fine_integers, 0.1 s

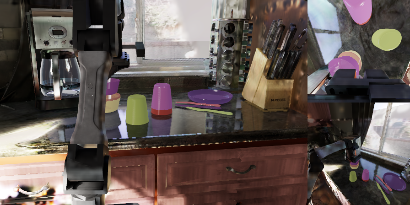R 442 -3 121, 20 0 -98, -98 1 -20, 0. Camera -456 -73 298, 96 -11 -27, -12 -99 0
44249,-281,12148,-21087,21205,-2140,30

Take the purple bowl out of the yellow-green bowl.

44593,-301,13069,-20962,21063,-2516,0
